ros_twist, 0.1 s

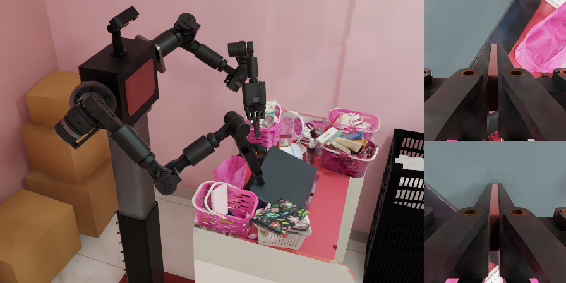R 548 -21 112, 30 24 -92, 64 -77 1, 0. L 479 138 237, 22 -35 -91, -84 -54 0, 0. Camera 869 -1471 1321, -29 77 -56, 94 35 0

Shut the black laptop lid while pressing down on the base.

right_twist: {linear: {x: -0.033, y: 0.008, z: -0.114}, angular: {x: 0.00, y: 0.00, z: 0.00}}
right_gripper: {position: 0.000}
left_twist: {linear: {x: 0.000, y: 0.000, z: 0.000}, angular: {x: 0.00, y: 0.00, z: 0.00}}
left_gripper: {position: 0.000}
